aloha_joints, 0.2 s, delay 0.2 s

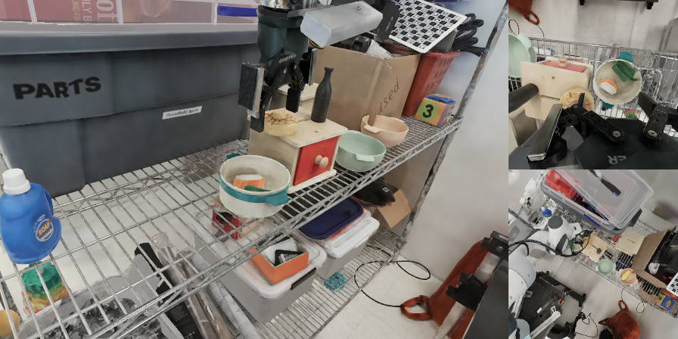R joints -1 37 5 -98 -15 137 5, 685 26 159, 5 -11 -99, -15 98 -11, 88. Camera 357 382 353, 61 -60 -51, -65 -75 10
[-0.019, 0.650, 0.093, -1.709, -0.256, 2.383, 0.090, 1.00]

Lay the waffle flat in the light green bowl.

[-0.027, 0.698, 0.047, -1.579, -0.125, 2.281, 0.321, 1.00]
